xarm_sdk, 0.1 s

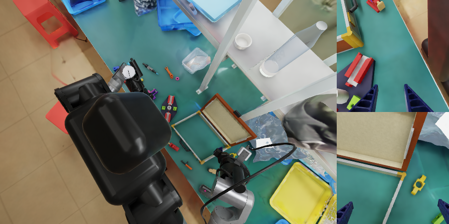R 349 -309 243, 57 16 -81, 30 -96 1, 103. L 159 145 84, -7 -78 -62, -92 28 -26, 34. Camera 118 -109 1044, 13 19 -97, 81 -58 0
right.set_servo_cartesian([348.7, -309.0, 243.0, 179.1, -36.3, 17.7])
right.set_gripper_position(850)
left.set_servo_cartesian([159.4, 145.1, 83.8, -157.0, -47.7, -124.6])
left.set_gripper_position(281)

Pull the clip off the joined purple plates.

left.set_servo_cartesian([157.7, 152.5, 104.8, -171.5, -53.7, -111.4])
left.set_gripper_position(282)
